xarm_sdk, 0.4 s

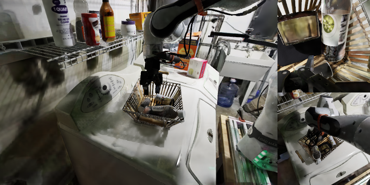R 501 106 131, -21 37 -90, 28 91 31, 85. Camera 351 608 456, 34 -78 -52, -90 -42 5
arm.set_servo_cartesian([501.5, 106.2, 130.6, 161.1, -17.4, 168.9])
arm.set_gripper_position(850)

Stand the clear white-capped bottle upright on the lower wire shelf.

arm.set_servo_cartesian([500.9, 103.7, 126.7, 161.0, -17.8, 168.5])
arm.set_gripper_position(839)
